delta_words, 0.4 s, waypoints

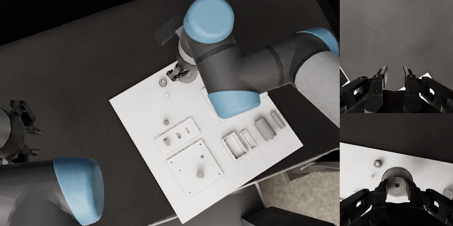R 43 729 267, -7 99 8, 74 0 67, 31. L -273 608 69, 0 100 0, 6 0 100, 28. Camera 833, 0 98 21, 100 0 0

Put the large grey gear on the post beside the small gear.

R left 49 down 40 near 52 tipaway 0 close 31 L right 0 tipaway 0 open 1
